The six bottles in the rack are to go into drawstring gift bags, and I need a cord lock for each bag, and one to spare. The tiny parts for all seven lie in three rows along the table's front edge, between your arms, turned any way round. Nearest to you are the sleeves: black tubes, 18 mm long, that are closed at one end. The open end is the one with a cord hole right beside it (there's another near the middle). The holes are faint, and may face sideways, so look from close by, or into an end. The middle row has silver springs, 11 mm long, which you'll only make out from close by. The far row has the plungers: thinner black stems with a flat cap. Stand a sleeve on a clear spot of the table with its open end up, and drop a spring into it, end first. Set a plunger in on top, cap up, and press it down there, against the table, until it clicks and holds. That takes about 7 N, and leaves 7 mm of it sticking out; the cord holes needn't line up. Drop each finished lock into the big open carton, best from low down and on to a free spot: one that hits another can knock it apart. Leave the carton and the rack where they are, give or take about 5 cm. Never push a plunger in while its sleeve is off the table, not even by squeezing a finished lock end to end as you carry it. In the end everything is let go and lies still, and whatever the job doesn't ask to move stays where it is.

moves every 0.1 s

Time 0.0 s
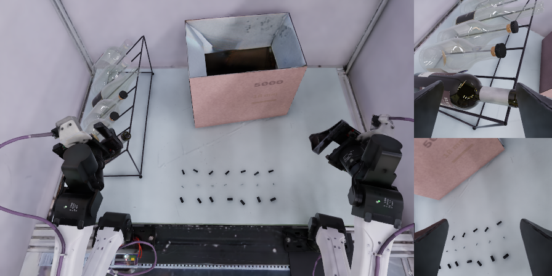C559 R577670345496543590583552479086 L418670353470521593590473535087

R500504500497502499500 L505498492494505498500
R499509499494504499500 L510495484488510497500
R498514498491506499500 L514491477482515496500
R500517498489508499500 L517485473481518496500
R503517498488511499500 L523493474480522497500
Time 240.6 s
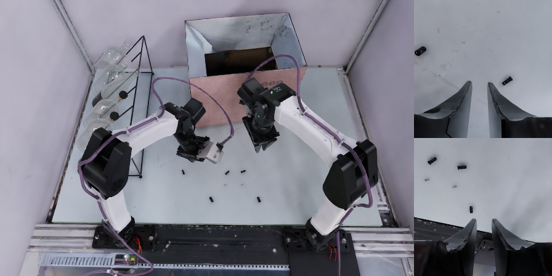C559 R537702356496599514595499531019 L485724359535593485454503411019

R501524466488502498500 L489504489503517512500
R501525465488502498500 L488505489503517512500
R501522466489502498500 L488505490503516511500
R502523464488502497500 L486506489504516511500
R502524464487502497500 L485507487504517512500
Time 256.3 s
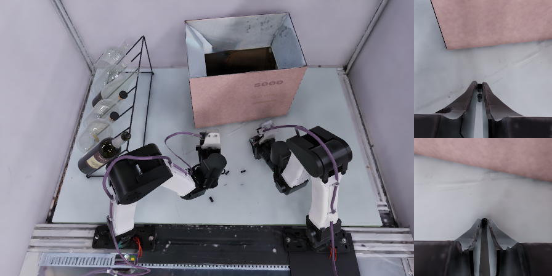C559 R537733386459522588591500542008 L498722377502517598600497498007

R500501498 L501510499
R500501498 L501507499
R500501498 L501502500
R500501498
R500501498
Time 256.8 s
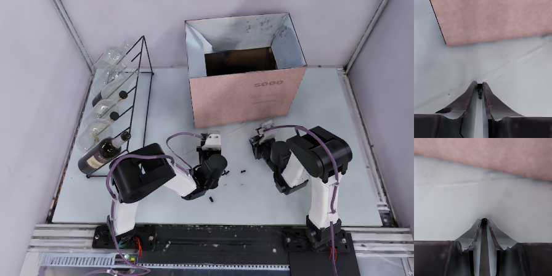C559 R537733386459522588591500542008 L498724377502519598600499498007

R500502498
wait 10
R501501500499500499514 L499503499
R501501500499500499513 L498505499
R500501500499500499511 L498508499
R499497502 L498510499
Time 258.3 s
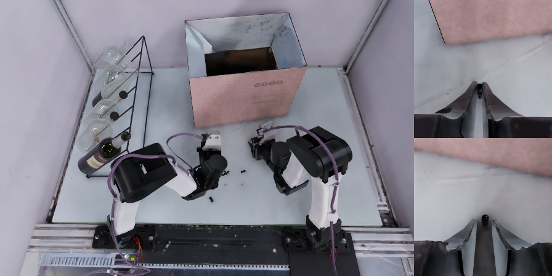C559 R537734385459524588591500542019 L498725377502519598600499498007

R499497502 L498510499
R500497502 L498509498
R499497502 L498508498
R500497502 L497506498
R499497502 L497505498
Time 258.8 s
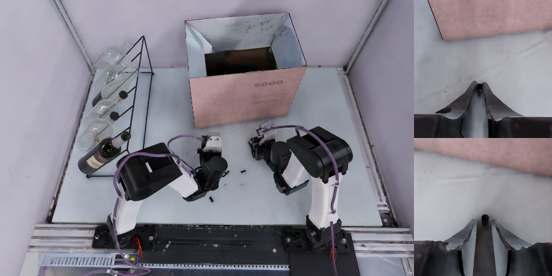C559 R537734385459524588591500542019 L498728377502519598600499498007

R499497502 L497503498
R499497502 L497503498
R499497502 L496503498
R499497502 L496503498
R499497502 L496504498
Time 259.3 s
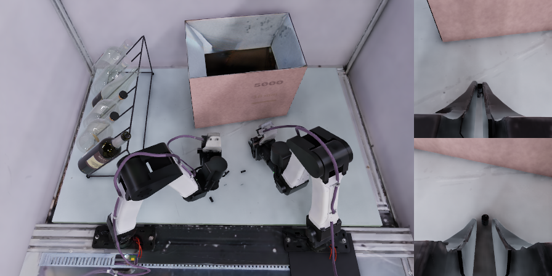C559 R537734385459524588591500542019 L499728378503518598600498498007

R499497502 L496504497
R499497502 L496504498
R499497502 L497503498
R500497502
R500497501
